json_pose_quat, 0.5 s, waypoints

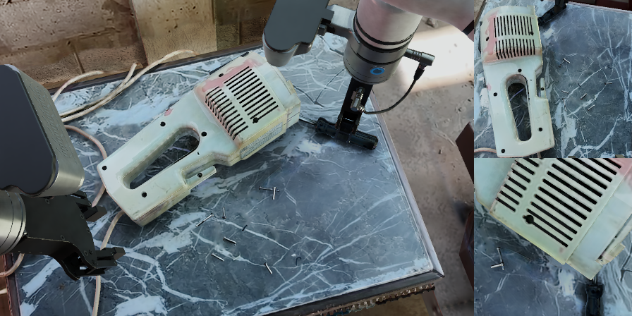R 421 -203 54, 0 0 -100, 82 -58 0, 38. L 322 102 164, 8 -40 -91, -98 -20 0, 41. Camera 119 21 790, 36 -10 -93, -26 -96 0
{"right": {"position": [0.421, -0.203, 0.054], "rotation": [0.000, 0.888, 0.461, 0.001], "gripper": 0.038}, "left": {"position": [0.322, 0.102, 0.164], "rotation": [0.134, 0.758, -0.618, 0.160], "gripper": 0.041}}

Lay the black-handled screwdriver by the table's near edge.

{"right": {"position": [0.423, -0.204, 0.019], "rotation": [0.001, 0.888, 0.459, 0.002]}, "left": {"rotation": [0.134, 0.758, -0.617, 0.160], "gripper": 0.040}}
